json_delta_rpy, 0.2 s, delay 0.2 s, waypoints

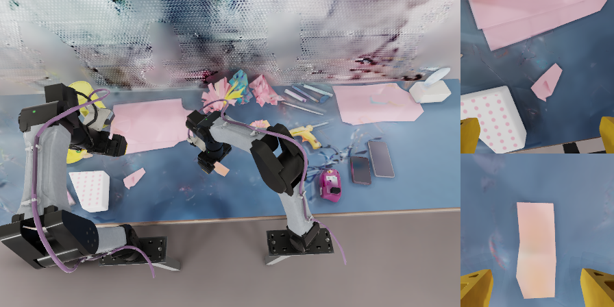R 290 -2 34, 2 2 -100, 75 -67 0, 62. L 268 315 212, 28 -5 -96, -20 -98 -1, 86. Camera -115 -34 851, 47 -3 -88, -5 -100 0

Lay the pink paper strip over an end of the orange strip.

{"right": {"position": {"x": 26.7, "y": -107.1, "z": 84.1}, "rotation": {"roll": 7.0, "pitch": -6.3, "yaw": 18.4}, "grip": 0.67}, "left": {"position": {"x": -4.8, "y": -2.0, "z": -121.1}, "rotation": {"roll": 8.4, "pitch": 7.6, "yaw": -31.4}, "grip": 0.82}}
